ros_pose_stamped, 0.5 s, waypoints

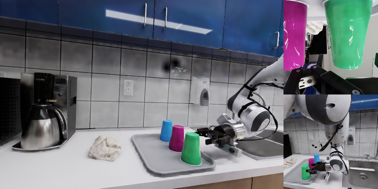R 454 16 100, 2 99 -16, -100 2 0, 88. Camera -61 439 311, 96 -28 -4, -27 -96 5
pose: {position: {x: 0.4536, y: 0.0163, z: 0.1003}, orientation: {x: -0.530, y: 0.545, z: 0.454, w: 0.464}}
gripper: {position: 0.0876}

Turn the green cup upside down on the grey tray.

pose: {position: {x: 0.4511, y: -0.0043, z: 0.1378}, orientation: {x: -0.530, y: 0.536, z: 0.462, w: 0.468}}
